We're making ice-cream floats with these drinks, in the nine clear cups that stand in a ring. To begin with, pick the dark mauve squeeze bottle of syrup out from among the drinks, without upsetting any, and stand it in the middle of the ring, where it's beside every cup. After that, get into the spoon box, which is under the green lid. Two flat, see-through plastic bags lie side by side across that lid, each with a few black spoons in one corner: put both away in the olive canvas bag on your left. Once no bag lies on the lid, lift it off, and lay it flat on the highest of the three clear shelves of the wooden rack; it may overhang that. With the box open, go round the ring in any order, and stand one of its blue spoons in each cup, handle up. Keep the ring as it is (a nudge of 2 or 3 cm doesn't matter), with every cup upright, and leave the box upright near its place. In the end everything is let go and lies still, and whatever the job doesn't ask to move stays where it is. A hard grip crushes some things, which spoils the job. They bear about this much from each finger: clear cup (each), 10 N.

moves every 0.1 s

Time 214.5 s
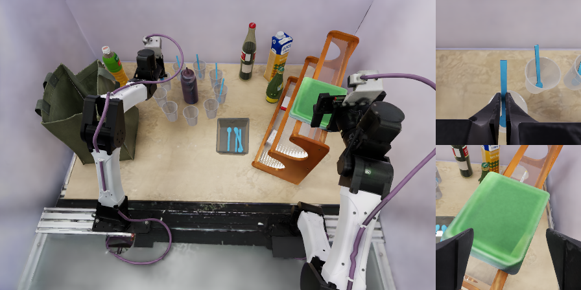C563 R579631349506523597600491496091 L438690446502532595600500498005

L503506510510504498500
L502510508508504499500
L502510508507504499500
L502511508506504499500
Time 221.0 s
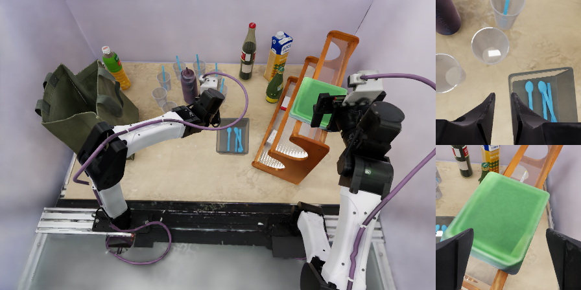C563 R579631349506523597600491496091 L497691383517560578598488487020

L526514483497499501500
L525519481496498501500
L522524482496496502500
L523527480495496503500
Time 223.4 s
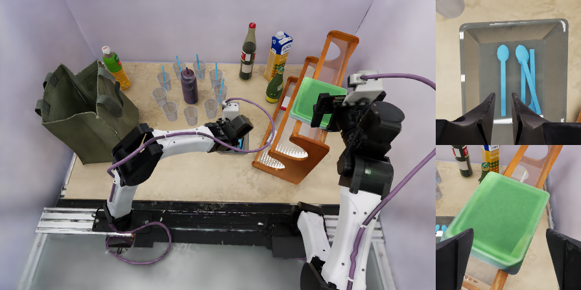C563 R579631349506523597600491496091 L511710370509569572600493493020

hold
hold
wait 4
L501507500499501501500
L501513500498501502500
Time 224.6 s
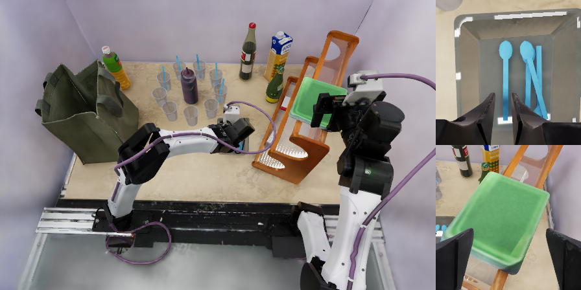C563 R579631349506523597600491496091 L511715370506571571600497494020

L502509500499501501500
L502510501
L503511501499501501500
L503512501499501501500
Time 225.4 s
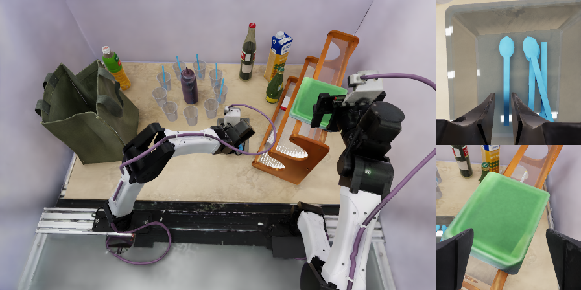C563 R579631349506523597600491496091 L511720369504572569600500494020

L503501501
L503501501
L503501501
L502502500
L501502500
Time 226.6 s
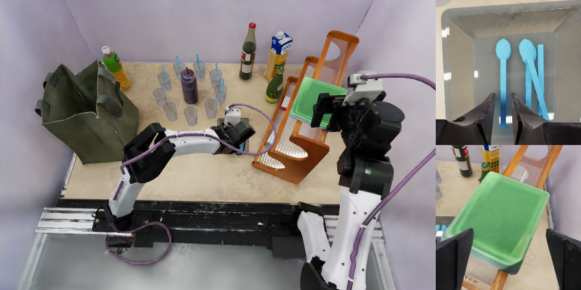C563 R579631349506523597600491496091 L512719370506571570600498494020

L499501499
L499501499499500501494
L499501499499500501494
L499501499499500501490
L499501499499500501492
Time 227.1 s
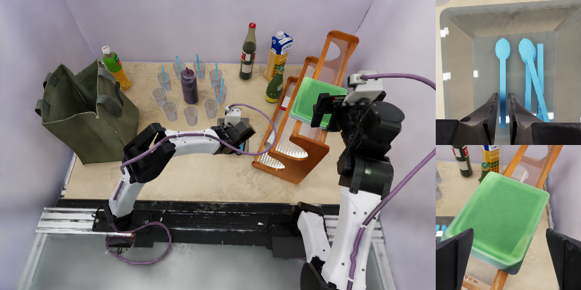C563 R579631349506523597600491496091 L512720370506571570600498494010

L499501499499500501493
L499501499499499501495
L498501499499499501495
hold
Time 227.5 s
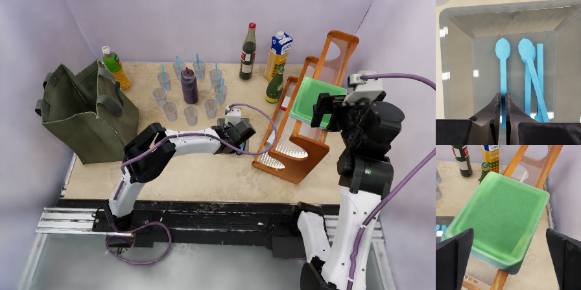C563 R579631349506523597600491496091 L512720370505572570600499493005

hold
L498490499501500498504
L498478499502500496500
L498464499504500494500
L497449498506500491500
L498443499507500489500
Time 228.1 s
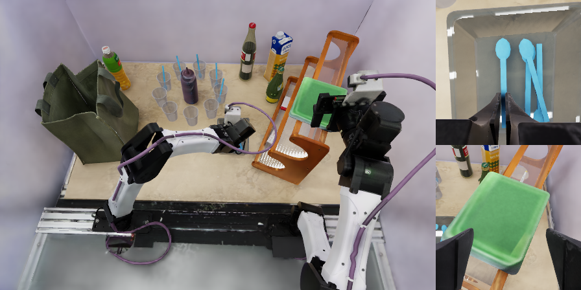C563 R579631349506523597600491496091 L511715370507571570600497493005

L499443500507500489500
L499459500506500491500
L498477499503500495500
L497488498502500497500
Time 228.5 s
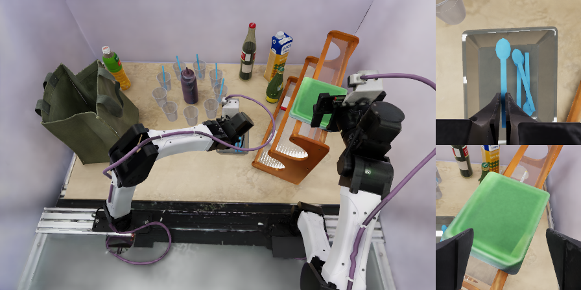C563 R579631349506523597600491496091 L512705370511567573599491493005

L497490498502500497500
L497490499502500497500
L498490499502500497500
L500488500502500497500
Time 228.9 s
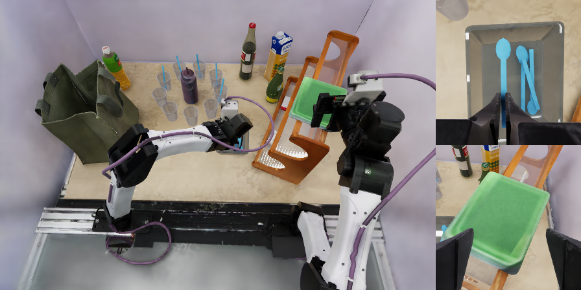C563 R579631349506523597600491496091 L511706369510568572599492493005

L502486502503500496500
L503488502502500496500
L502495502
L502500501
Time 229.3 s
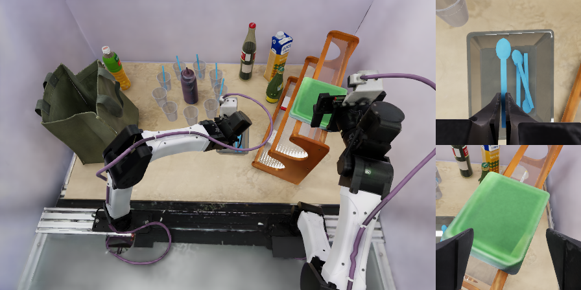C563 R579631349506523597600491496091 L511702369513566574599488493005

L501504501
L500504500
L500504500
L500504500
L500504500
L500504500
L500504500
L500504500
L500504500
L495493502499506506500
L491483505497512511500
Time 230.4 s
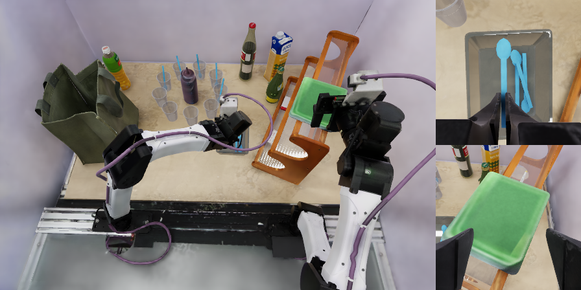C563 R579631349506523597600491496091 L511702369514567573599489491005

L484475508496517516500
L479466512496520518500
L473464515496521520500
L468466512495522521500
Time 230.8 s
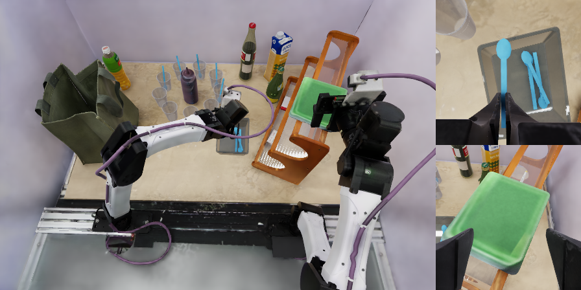C563 R579631349506523597600491496091 L507697373514572568597504476005

L465467511495523522500
L463467511495523522500
L461468511495523522500
L459468512495523521500
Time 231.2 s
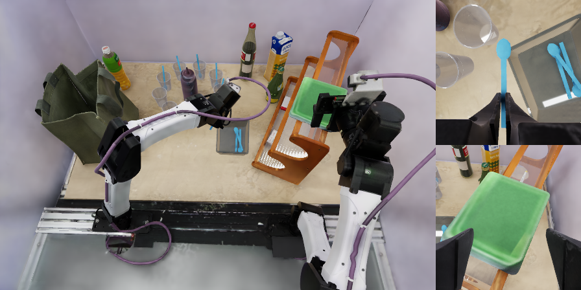C563 R579631349506523597600491496091 L497692378511578561588521457005

L458470513495523521500
L456472514495523521500
L455472515495524521500
L455473516495524521500
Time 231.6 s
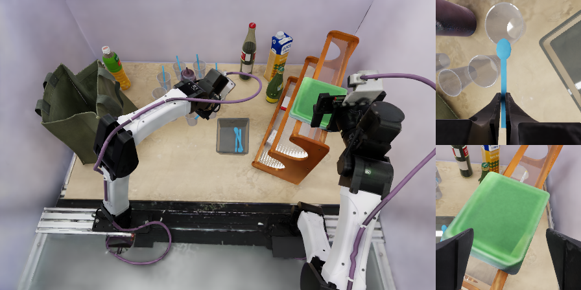C563 R579631349506523597600491496091 L485687384507583556573534441005

L455475516494525521500
L455477517494525521500
L467484511494520516500
L468489511494520516500
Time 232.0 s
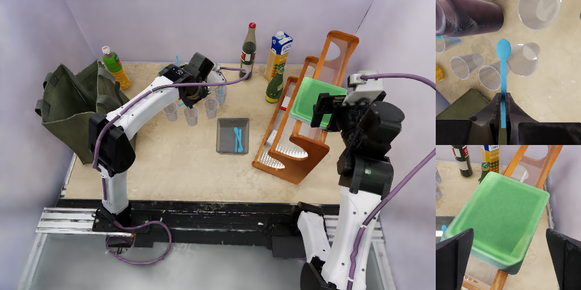C563 R579631349506523597600491496091 L472680391503585553555543428005

L466492512493520517500
L473494510494517514500
L468491514494518514500
L466489515494519515500
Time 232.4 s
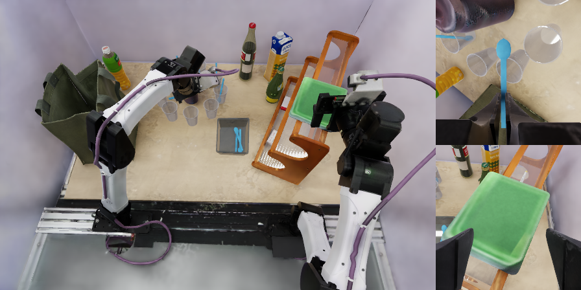C563 R579631349506523597600491496091 L464679395500587549538545420005

L474490512495517512500
L469491514495518514500
L467492514494520515500
L463491518493523517500
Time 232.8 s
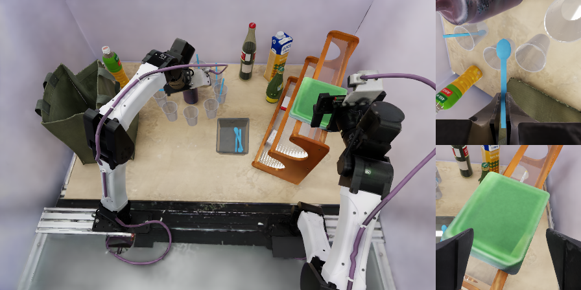C563 R579631349506523597600491496091 L455676400496588547520547414005

L460491521492525518500
L460494521492526518500
L463497519491527519500
L467502517490527518500
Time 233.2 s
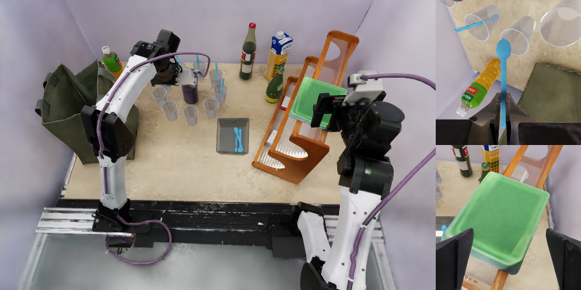C563 R579631349506523597600491496091 L443674409491589544495544410005

L469504518489527518500
L472509517488527517500
L473513516487526517500
L478520511487524515500
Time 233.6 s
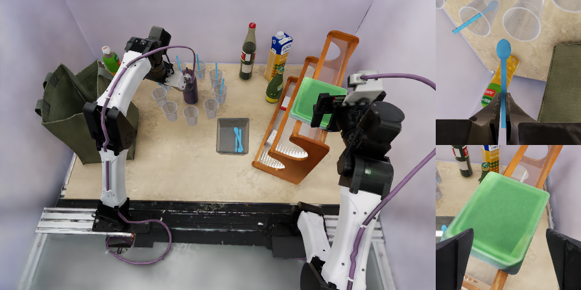C563 R579631349506523597600491496091 L434677416486591539469534411005

L482523508488522513500
L490528503491516510500
L495534499493512507500
L499538498495507504500
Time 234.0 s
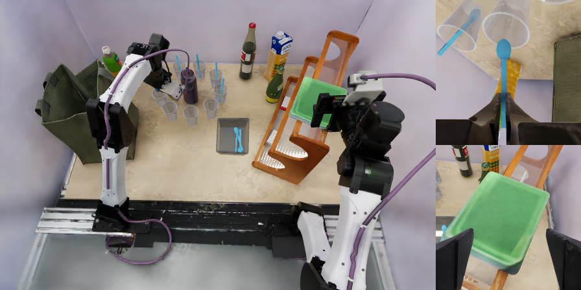C563 R579631349506523597600491496091 L431688416483593532453520414005

L501527499499504502500
L503511502503503500500
L503499503505502499500
L502495502505502499500
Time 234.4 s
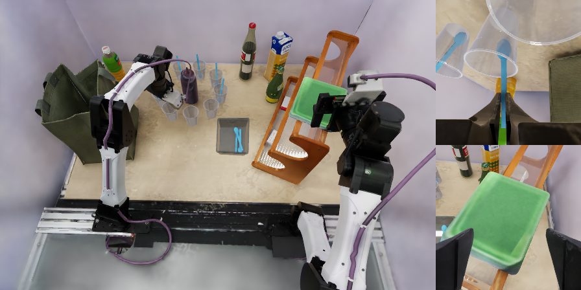C563 R579631349506523597600491496091 L431699416482594529452517414005

L502492501504501499500
L502491499504501499500
L502491498503501499500
L501493497
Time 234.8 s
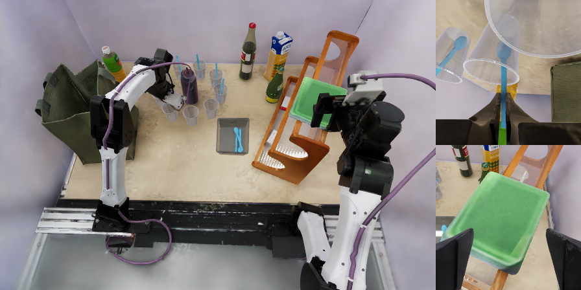C563 R579631349506523597600491496091 L431701416482594530452519414005

L501493497
L501493497503501500500
L501491497
L501487497503501500514
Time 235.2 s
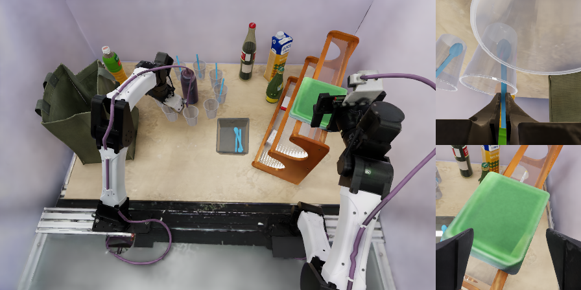C563 R579631349506523597600491496091 L431705416482594530452518414006

L502482499503501499510
L502482498503501500508
L501482497
L501482497
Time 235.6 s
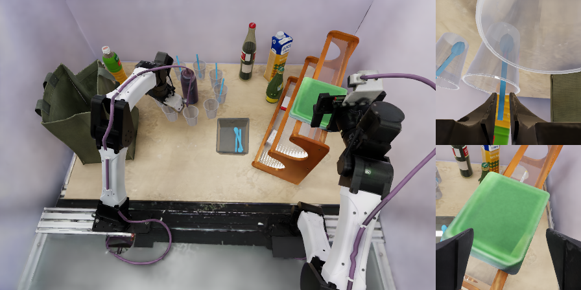C563 R579631349506523597600491496091 L432703417483593532452520415015

L501484497
L501489496
L500498496
L499505496
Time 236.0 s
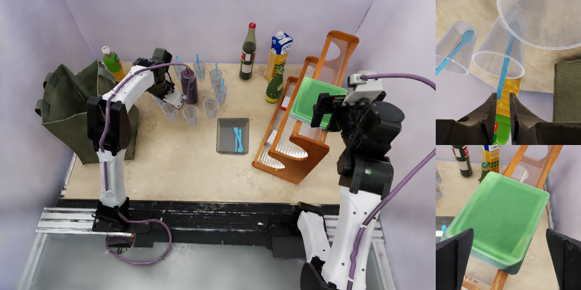C563 R579631349506523597600491496091 L432698417484592535451524416015

L498508496497500501500
L498507497
L499506498
L499504500
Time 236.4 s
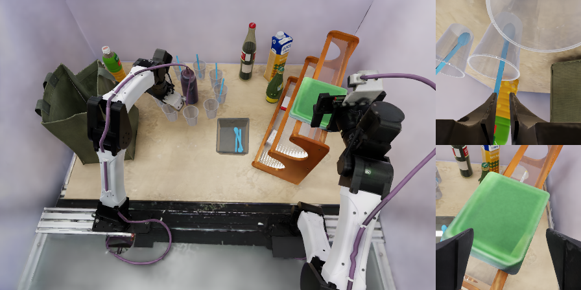C563 R579631349506523597600491496091 L432699416483593534451522415015

L499503500
L500503501
L500503501
L500503501
L500503501
L500503501
L500503501
L500502501
L500502501
L500502501
L500502501
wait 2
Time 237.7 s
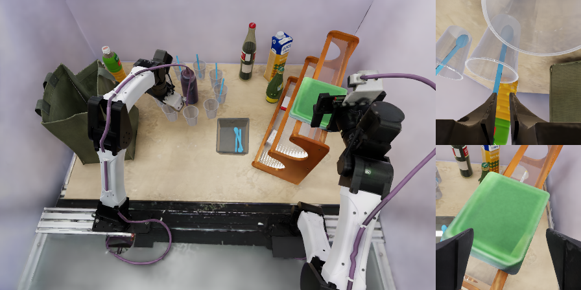C563 R579631349506523597600491496091 L432700415483593533451521415015

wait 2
L500498501
L501482499501499499500
L502466496501498498500
L504459495503493496500
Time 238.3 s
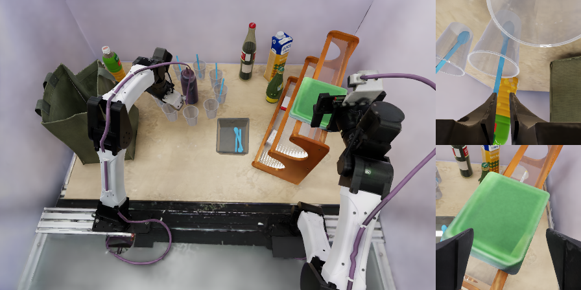C563 R579631349506523597600491496091 L432696416483593533452522415015

L506460493505488494500
L509473488505482491500
L513480485506479489500
L518482485508476487500
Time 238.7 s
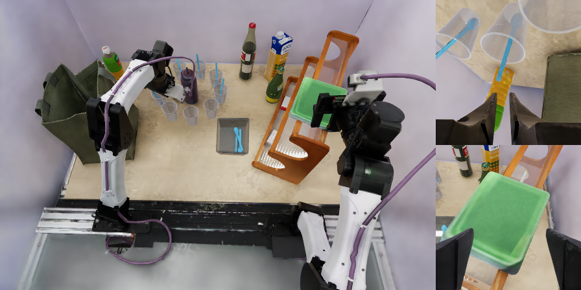C563 R579631349506523597600491496091 L434691414484593534465527410015

L521481486509475485500
L525481486510474484500
L528480485510474483500
L532480484511473483500
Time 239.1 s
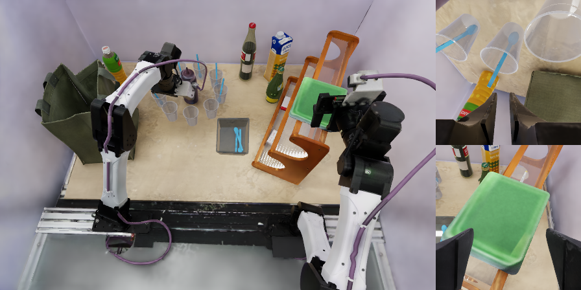C563 R579631349506523597600491496091 L441691410486593535489533406015

L535480484511473482500
L539481483510473481500
L540482482510473481500
L542482482510473480500
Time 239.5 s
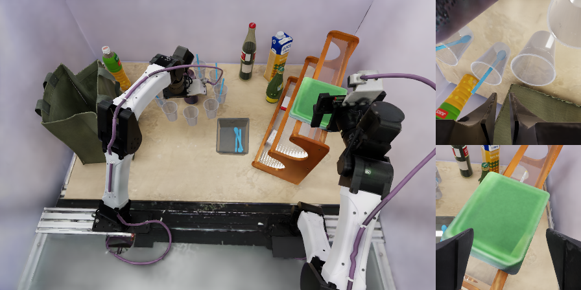C563 R579631349506523597600491496091 L452693404490593536514537408015

L544483482510472480500
L546484481510472480500
L547485482510472479500
L534484489510479483500
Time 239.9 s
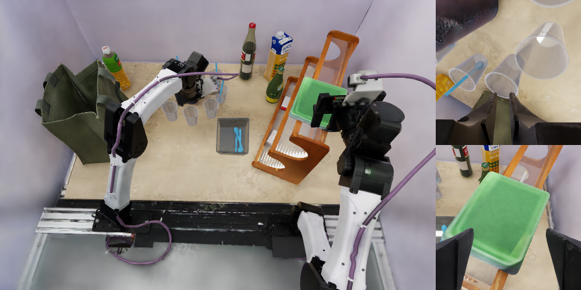C563 R579631349506523597600491496091 L465694397494593537538536415015

L534485490510479483500
L535487489510478483500
L529487491508481486500
L534489487508481485500
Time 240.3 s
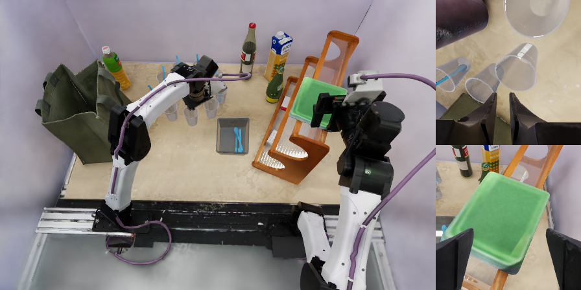C563 R579631349506523597600491496091 L474694393497592540555534424015

L538490486508479483500
L529490491508482486500
L533491489508481484500
L535493487508479483500
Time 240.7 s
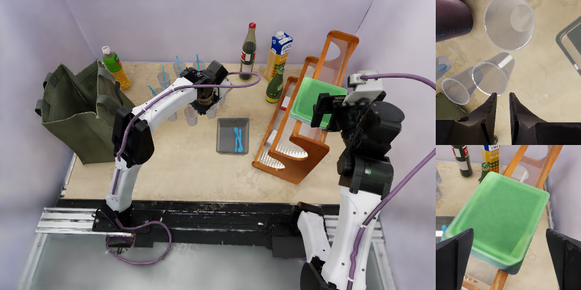C563 R579631349506523597600491496091 L483695389500591542569530435015

L539495485508476481500
L545494484508475480500
L546493485509474479500
L544494487509473478500
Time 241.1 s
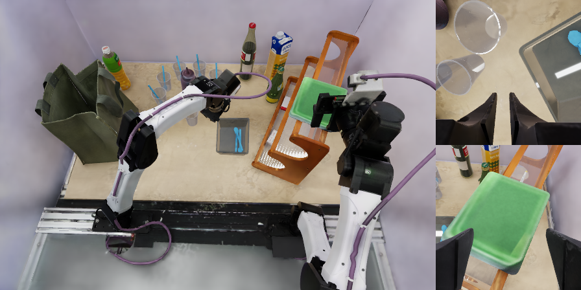C563 R579631349506523597600491496091 L495697382504589546584522450015

L541497490508472478500
L538500490508472479500
L537501492508472479500
L536505492507472480500
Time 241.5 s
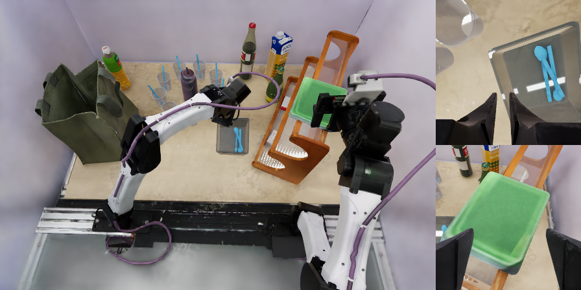C563 R579631349506523597600491496091 L506698377507586551596509472015

L534508493507473480500
L533512495507472480500
L528518497506473482500
L524518499505475484500
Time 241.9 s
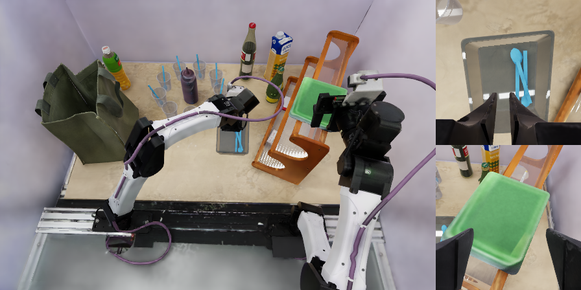C563 R579631349506523597600491496091 L514701374508583555600495494015

L520516501505478486500
L515514502505482488500
L512511503505485490500
L510510502504487492500
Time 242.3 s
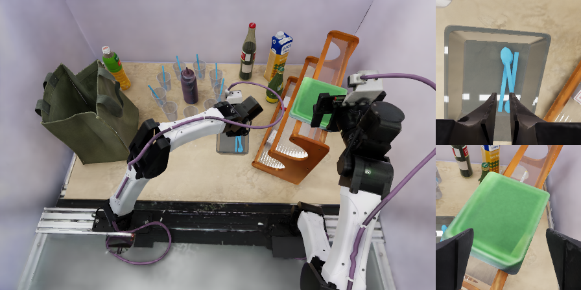C563 R579631349506523597600491496091 L518705373507581558599486509015

L509509503504489493500
L508510502504489494500
L507510501504490494500
L506509501504491495500
